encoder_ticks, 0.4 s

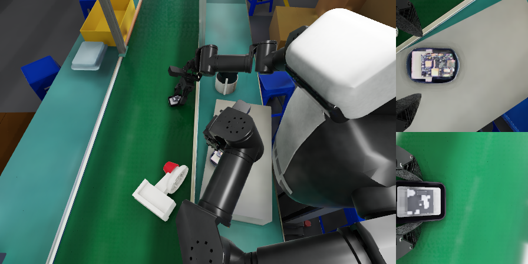R joints -12 -43 4 -67 -10 36 41, 464 -515 5, 48 16 -86, 32 -95 0, 66. L joints -71 12 -92 -128 3 76 -68, 225 -107 206, -16 -20 -97, -78 62 0, 92. Camera 311 245 922, 2 -52 -85, -100 -3 0
1913,1562,2091,1291,1937,2458,2517,66,1237,2189,1002,596,2078,2918,1276,92

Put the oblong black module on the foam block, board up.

1964,1523,2053,1163,1910,2547,2524,25,1184,2220,1010,643,2086,2855,1242,92
